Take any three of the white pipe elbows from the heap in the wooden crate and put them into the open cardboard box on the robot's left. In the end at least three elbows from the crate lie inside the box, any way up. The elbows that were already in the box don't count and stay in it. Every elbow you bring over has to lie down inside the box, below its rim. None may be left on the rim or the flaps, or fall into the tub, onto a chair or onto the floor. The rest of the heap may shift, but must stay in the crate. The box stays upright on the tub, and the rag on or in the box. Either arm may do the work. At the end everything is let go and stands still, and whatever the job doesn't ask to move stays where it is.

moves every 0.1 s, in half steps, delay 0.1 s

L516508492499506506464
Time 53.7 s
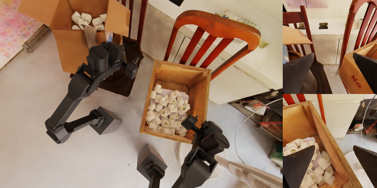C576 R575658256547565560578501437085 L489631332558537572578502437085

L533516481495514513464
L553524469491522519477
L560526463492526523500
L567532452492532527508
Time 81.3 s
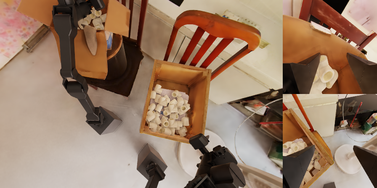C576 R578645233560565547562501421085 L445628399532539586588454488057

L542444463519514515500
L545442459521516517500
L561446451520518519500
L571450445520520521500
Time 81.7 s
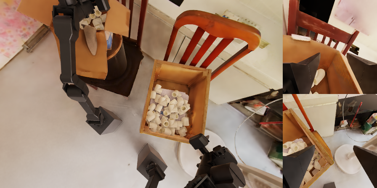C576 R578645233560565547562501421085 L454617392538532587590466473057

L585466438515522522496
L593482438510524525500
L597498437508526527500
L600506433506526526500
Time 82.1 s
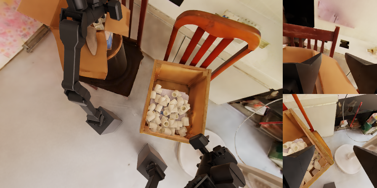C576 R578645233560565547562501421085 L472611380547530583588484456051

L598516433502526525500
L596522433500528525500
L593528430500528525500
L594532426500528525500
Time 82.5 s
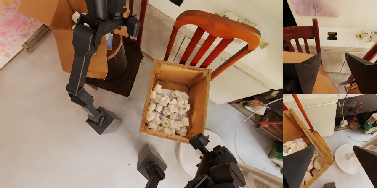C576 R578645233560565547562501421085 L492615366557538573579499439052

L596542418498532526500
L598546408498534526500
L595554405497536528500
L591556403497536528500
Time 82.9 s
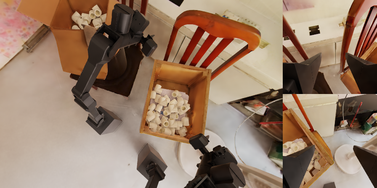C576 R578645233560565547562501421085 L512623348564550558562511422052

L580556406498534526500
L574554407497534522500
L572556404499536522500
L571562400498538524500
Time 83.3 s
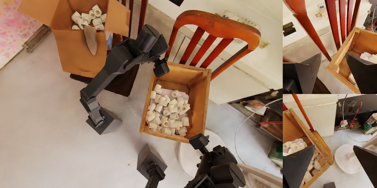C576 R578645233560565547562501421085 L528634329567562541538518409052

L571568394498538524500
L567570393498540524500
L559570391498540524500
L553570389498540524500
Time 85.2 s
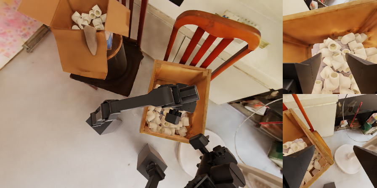C576 R578645233560565547562501421085 L552666276550586497468516407052

L526548496
L528552494499498498500
L525546498
L523540497
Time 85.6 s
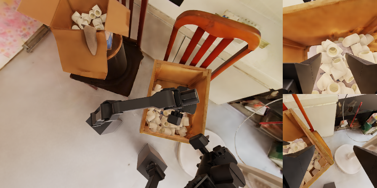C576 R578645233560565547562501421085 L557676275552586497469515406052

L515526499
L511520498
L506512499500498500460
L502504500500498500460
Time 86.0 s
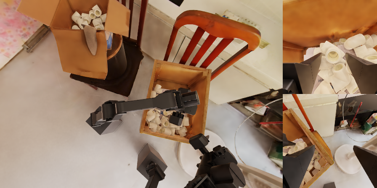C576 R578645233560565547562501421085 L560681275552585497469515406045

L500502500500500500462
L499502498500500500471
L498500500500500500471
L500500500500500502471
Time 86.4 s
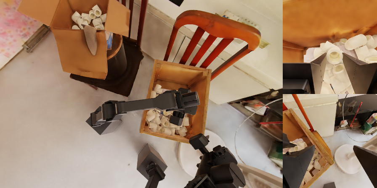C576 R578645233560565547562501421085 L560681275552585498470516406029

L490482500
L479462501
L472436504500500498490
L468416503499500494490
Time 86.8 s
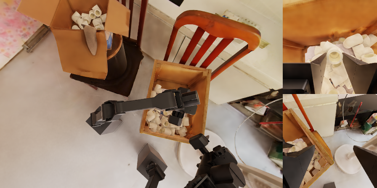C576 R578645233560565547562501421085 L558676275551586498470515406029

L467418502499500494490
L471428501501500494490
L483460502
L493486502
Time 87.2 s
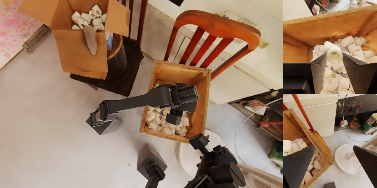C576 R578645233560565547562501421085 L552662276554584498471516406029

hold
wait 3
L491486519501492496490
L484472533503482495490
L470456555504472491490
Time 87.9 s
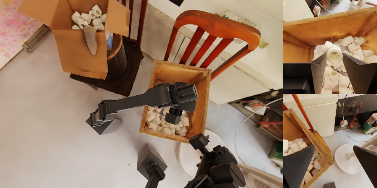C576 R578645233560565547562501421085 L551659278556583500473517405029

L460444564505466489490
L447436574505460487490
L440434580506456485490
L431432582506456483490
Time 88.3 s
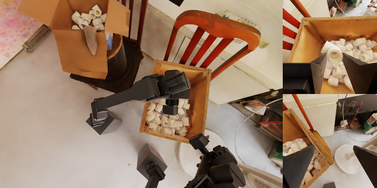C576 R578645233560565547562501421085 L543648291560578517499523403029

L427434583504456482490
L419434579504456482490
L412436578502456482490
L404438574502456482490
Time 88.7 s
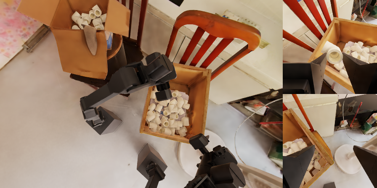C576 R578645233560565547562501421085 L528635308560570539531524408029

L400438573503458480490
L392442567503458480490
L387444561503458480490
L382446554503458480490
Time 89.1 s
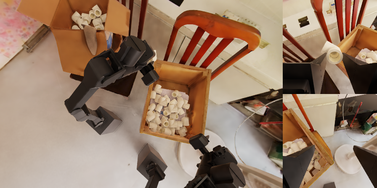C576 R578645233560565547562501421085 L507622322555561558560520422029

L378448547505458481490
L377450534505460479490
L376454528505462479490
L385460518505466481490
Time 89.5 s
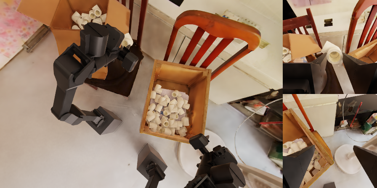C576 R578645233560565547562501421085 L482612331543552574582512444029

L395464508506468485490
L412470499505474487490
L423474494505478487490
L442480492504484491490
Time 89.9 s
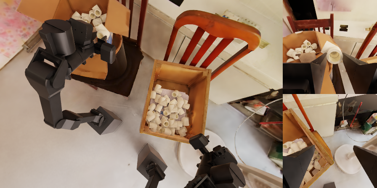C576 R578645233560565547562501421085 L461605333531544584593504463029

L456486494503486495490
L479492495503492497490
L493498496
hold
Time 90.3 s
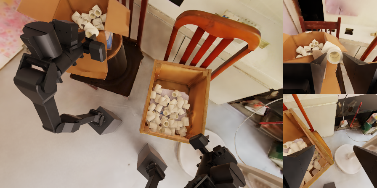C576 R578645233560565547562501421085 L454602332526541587595501470029

hold
hold
hold
L495496528501498502490
L494496558505496503490
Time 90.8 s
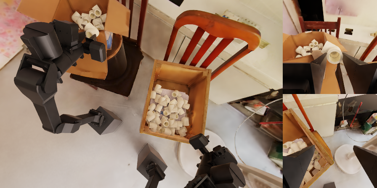C576 R578645233560565547562501421085 L454602333526541587596501471029

L487496587509494506490
L484498603510494509490
L474500617514492511490
L470502626516490512490
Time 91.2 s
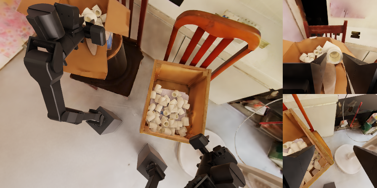C576 R578645233560565547562501421085 L451602350520537591597507475029

L467506628515490514490
L465512627515490514490
L461524610512492519490
L458534597507494522490
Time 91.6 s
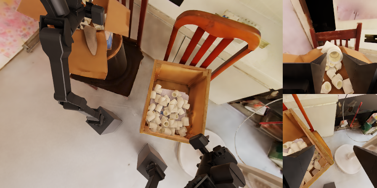C576 R578645233560565547562501421085 L444605376512529595597519482029

L458550572495498528490
L460560554488500532490
L467558535486504532490
L472558524485506529490
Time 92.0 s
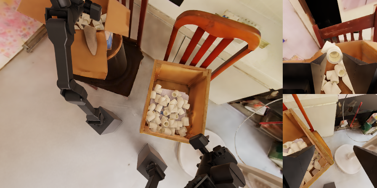C576 R578645233560565547562501421085 L436615390504534594591537482029

L477556519485506527490
L478554515486506525490
L481546512487506521490
L482538508488506518490
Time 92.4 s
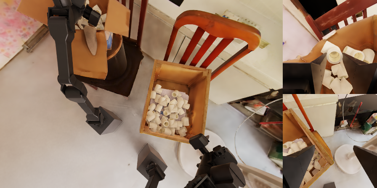C576 R578645233560565547562501421085 L431626393502544590582550474029

L486526507493504513490
L493518504494504509490
L495510503497502505529
L496504499500502502529
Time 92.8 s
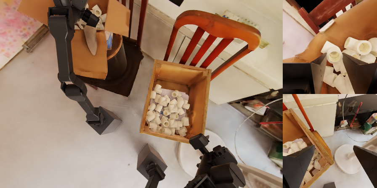C576 R578645233560565547562501421085 L428631394501550587577555468030

L500504500500502500527
L500498500500500500507
hold
hold
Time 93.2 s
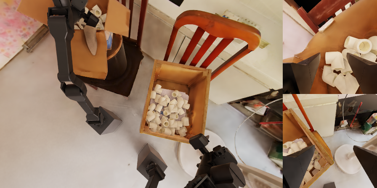C576 R578645233560565547562501421085 L428632394501550587577555467057

hold
hold
L505488497503498495500
L512474495507496489500
L519460490512494482500
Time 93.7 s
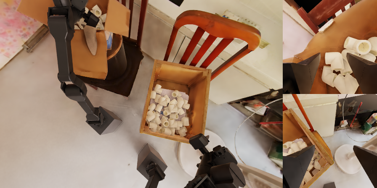C576 R578645233560565547562501421085 L429631394502549587578554468057

L521452489515492479500
L522450487514492475500
L522448485515494473500
L526440475515494471529
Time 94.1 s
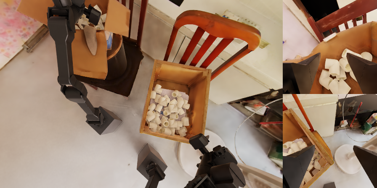C576 R578645233560565547562501421085 L433622392503540592587544478057

L529438472516494469529
L537438455512498466517
L543442442510500467500
L543456416500504473500
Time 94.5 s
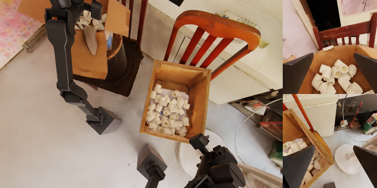C576 R578645233560565547562501421085 L440609385508530595595526484087

L544468395493508480500
L538480375485510484500
L536488365485512486500
L531494370486510489500
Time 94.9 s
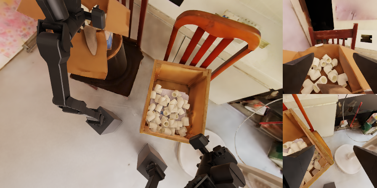C576 R578645233560565547562501421085 L448603364516533593597512479085

L524500380486510490500
L518502399487508493500
L512504414491506494500
L510502432493506494500
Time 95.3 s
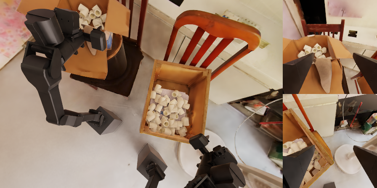C576 R578645233560565547562501421085 L453602340524540589596503472085

L504504450495504497500
L503502472
L500500490
L500500500
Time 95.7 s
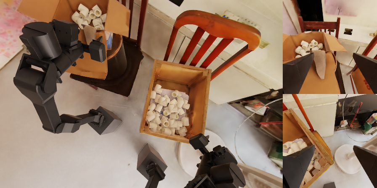C576 R578645233560565547562501421085 L454602332527541587595501470085

hold
hold
hold
hold
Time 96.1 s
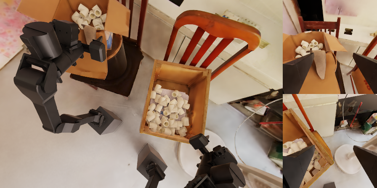C576 R578645233560565547562501421085 L454602332527541587595501470085

hold
hold
hold
hold
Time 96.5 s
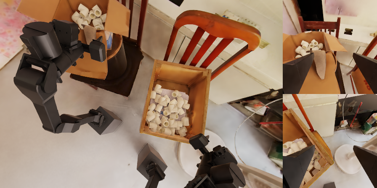C576 R578645233560565547562501421085 L454602332527541587595501470085

hold
hold
hold
hold
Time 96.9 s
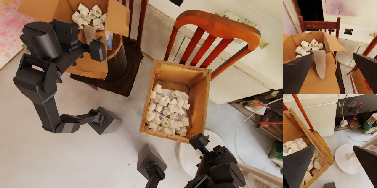C576 R578645233560565547562501421085 L454602332527541587595501470085

hold
hold
hold
hold
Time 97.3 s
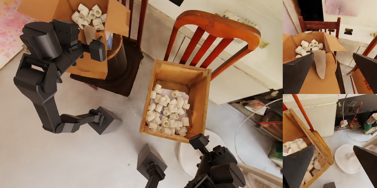C576 R578645233560565547562501421085 L454602332527541587595501470085

done
